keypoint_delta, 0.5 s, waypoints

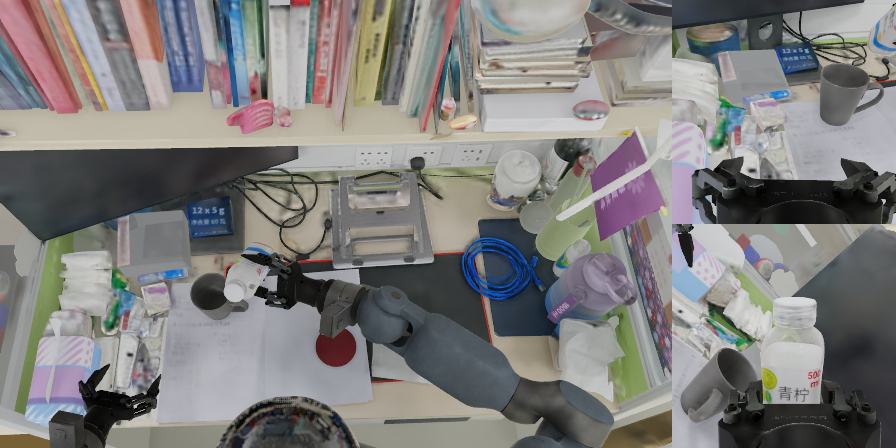R -174 1078 444, -90 22 38, 9 -75 65, 59. L -385 1156 270, 16 60 78, 98 -2 -19, 103. Camera 1260, 0 89 45, 100 0 0

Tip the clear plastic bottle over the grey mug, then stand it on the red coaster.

R602515449493458496499562468
